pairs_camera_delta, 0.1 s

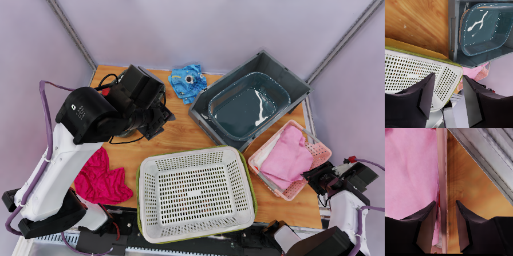R 455 194 769, 18 -11 98, 61 79 -3, 29. L -77 -17 549, 19 -11 97, 69 -69 -22, 45. Camera 831, 1 -42 -91

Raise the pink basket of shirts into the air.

R: position x=-4 y=+4 z=+7 rotation rx=-0.1 ry=-0.1 rz=+0.3 grip=-1 | L: position x=+0 y=+0 z=+0 rotation rx=+0.1 ry=+0.0 rz=+0.0 grip=-1
